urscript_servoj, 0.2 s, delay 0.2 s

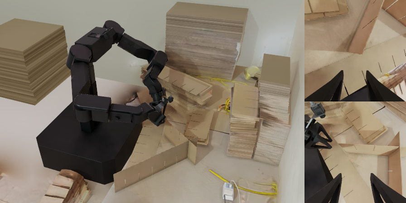R joints -65 55 71 -72 -86 46 50, 500 -265 253, 20 66 -73, 86 -48 -19, 48. L joints 60 -10 -85 94 99 63 -30, 443 -81 135, 34 -37 -87, -24 -92 30, 39. Camera 908 -1529 1274, -28 78 -56, 94 34 0
servoj([-1.1301, 0.9529, 1.2350, -1.2606, -1.5086, 0.7979, 0.8804]) # right
rq_move(131) # right
servoj([1.0398, -0.1722, -1.4890, 1.6320, 1.7246, 1.0935, -0.5267]) # left
rq_move(156) # left

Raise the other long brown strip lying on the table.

servoj([-1.2057, 1.0024, 1.2233, -1.5941, -1.7700, 0.6509, 0.9740]) # right
rq_move(129) # right
servoj([0.5487, -0.2863, -1.1779, 1.9341, 1.6559, 1.1297, -0.0770]) # left
rq_move(153) # left
